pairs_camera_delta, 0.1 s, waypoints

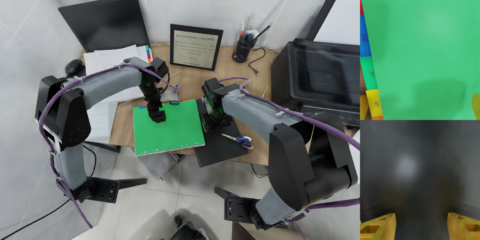R 148 25 637, 7 38 92, 96 -28 4, 44. L -82 -43 666, 23 51 83, 13 83 -54, 93. Camera 628, -5 -34 -94

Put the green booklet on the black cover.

R: position x=+0 y=+2 z=+5 grip=-1 | L: position x=+4 y=+27 z=-16 rotation rx=-0.7 ry=+0.2 rz=-0.1
